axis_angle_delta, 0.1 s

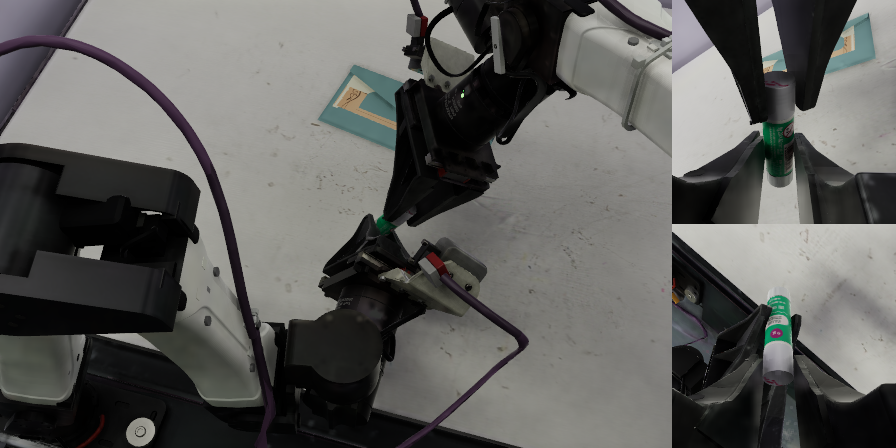R 244 15 147, -18 53 -83, 35 -76 -55, 19. L 227 33 116, 100 -7 1, -6 -86 -51, 19. Camera -120 -10 702, 50 13 -86, 26 -97 0

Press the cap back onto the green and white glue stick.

right position: 0.0 0.1 -0.1; rotation: 0.21 0.89 -0.41 2.6; gripper: 0.0
left position: 0.0 0.4 -0.4; rotation: 0.84 0.27 0.47 2.1; gripper: 0.0
